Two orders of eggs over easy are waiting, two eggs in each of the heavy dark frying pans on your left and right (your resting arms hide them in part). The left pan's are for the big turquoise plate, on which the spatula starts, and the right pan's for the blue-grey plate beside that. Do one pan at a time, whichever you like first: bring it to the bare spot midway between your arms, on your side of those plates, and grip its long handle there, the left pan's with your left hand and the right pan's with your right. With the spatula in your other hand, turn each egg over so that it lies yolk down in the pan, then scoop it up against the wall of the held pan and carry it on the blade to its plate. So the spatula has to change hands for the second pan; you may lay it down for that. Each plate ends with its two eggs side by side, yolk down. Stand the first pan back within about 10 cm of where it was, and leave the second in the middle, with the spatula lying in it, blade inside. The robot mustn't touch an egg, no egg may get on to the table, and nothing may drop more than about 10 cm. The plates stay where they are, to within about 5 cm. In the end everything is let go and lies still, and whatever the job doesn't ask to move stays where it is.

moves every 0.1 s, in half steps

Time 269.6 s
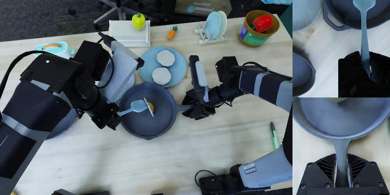C565 R529663311434575496500506600021 L475632294519598502567489427017

L499488514510500499490
L497490512510500499490
L497490510508500501490
L497490508508500501490
L495494506
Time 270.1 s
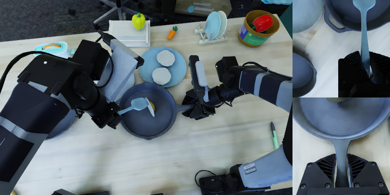C565 R529663311434575496500506600021 L475631295520598505567490427017

L495496506
L496498504
L496500504
L496500504
L496500504
L496500504
L496500502
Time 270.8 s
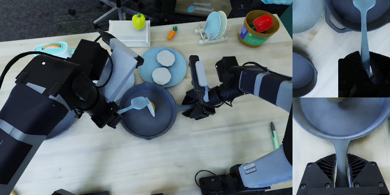C565 R529663311434575496500506600021 L475631296520598506567491427017

hold
hold
hold
hold
hold
L503498506500506500490
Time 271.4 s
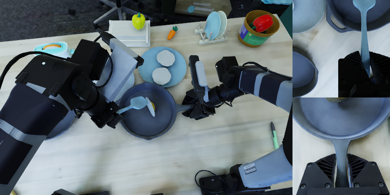C565 R529663311434575496500506600021 L474631296519598506567492427017

L505498511498512500490
L508496517498516500490
L512496519498516500490
L509500511494512499490
L509502507492514499490
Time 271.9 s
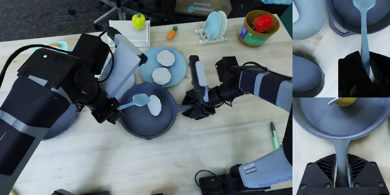C565 R529663311434575496500506600021 L475630299519598507561494421017

L511500507492516499490
L510502503490512499490
L509504493490508499490
L505506486488504499490
L505506486488504499490
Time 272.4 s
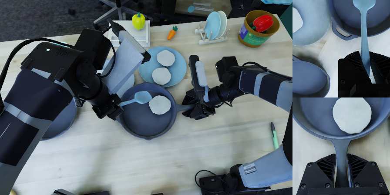C565 R529663311434575496500506600021 L476629302519598508557495418017

L505506484488502499490
L505504486488502499490
L505504486490502499490
L507502489492500497490
L505500492
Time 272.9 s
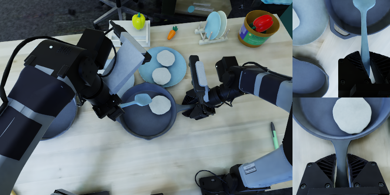C565 R529663311434575496500506600021 L476630300519598504557492418017

L507500495
L504500498
hold
hold
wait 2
L485522491503506494490
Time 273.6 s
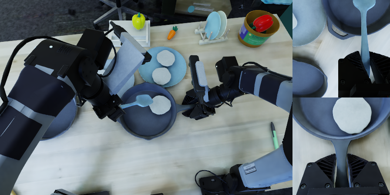C565 R529663311434575496500506600021 L477630300520598503556490418017

L468544479507512489490
L470544477505512490490
L472540481513516489490
L482536496522520484490
L488546497519518486490
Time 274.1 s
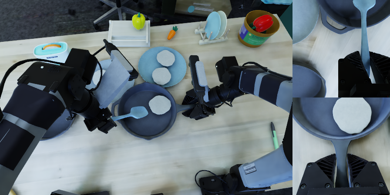C565 R529663311434575496500506600021 L470640293525597498552485416017

L493548505517514490490
L508544517517512492490
L512544519517508494490
L518530522514504495490
L526516526514504495490
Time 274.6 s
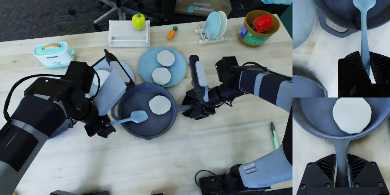C565 R529663311434575496500506600021 L470648293528596501548487413017

L531506529513502495490
L536508525508502497490
L536506523506500497490
L534502527506498497490
L528498527508496497490
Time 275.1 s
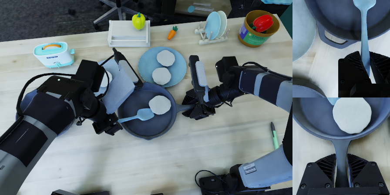C565 R529663311434575496500506600021 L475649295529596501546487412017

L520498524508496497490
L518496524508498497490
L520496526508498497490
L523496528508498497490
L524496526508498497490
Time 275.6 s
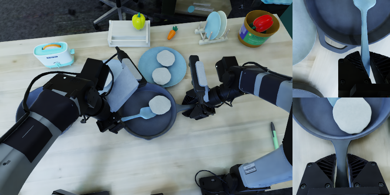C565 R529663311434575496500506600021 L477649296529596501547487412017

L520496524508498497490
L514496521508498497490
L510494521508500497490
L510494521510500499490
L510494521510500499490
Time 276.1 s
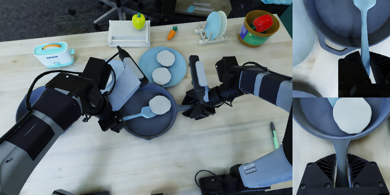C565 R529663311434575496500506600021 L479649297530596501547487413017

L508496519508500499490
L506496519508500499490
L503496516506500499490
L503498510
L501498508
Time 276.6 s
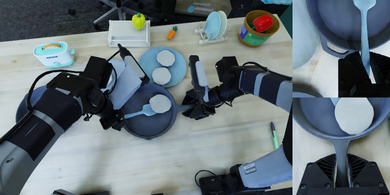C565 R529663311434575496500506600021 L480649299530595504547489412017

L499500506
hold
hold
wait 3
L506504503
L514510505500500504490
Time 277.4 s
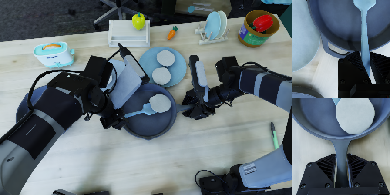C565 R529663311434575496500506600021 L480649299531595504547489412017

L519510510
L525510512
L523506514502498500490
L523506512
L523506512502498498490
